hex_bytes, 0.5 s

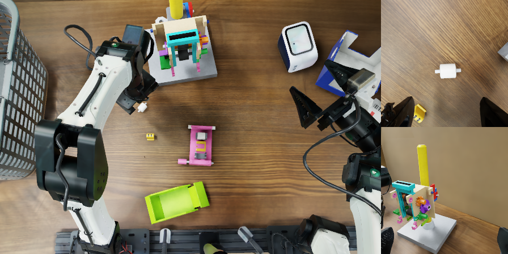R 245 591 279, -61 1 79, 79 0 61, 94. L -148 814 327, -5 100 6, 66 -1 75, 58. Camera 903, 0 96 29, 100 0 0

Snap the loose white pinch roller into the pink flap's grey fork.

8008008008008008001617FE7F08DF83179F7A370D
